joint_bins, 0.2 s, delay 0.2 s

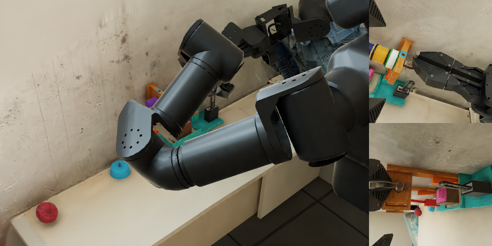R joints -79 -58 95 -97 117 -1 -27, 518 -39 208, 27 90 -34, -96 25 -10, 10. L joints -57 40 -51 -135 43 85 1, 487 24 206, 64 -37 -67, -76 -38 -52, 108. Camera -318 775 904, 60 -51 -61, -65 -76 0

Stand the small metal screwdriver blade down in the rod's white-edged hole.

128 128 129 128 128 128 128 53 128 128 128 128 128 128 128 254
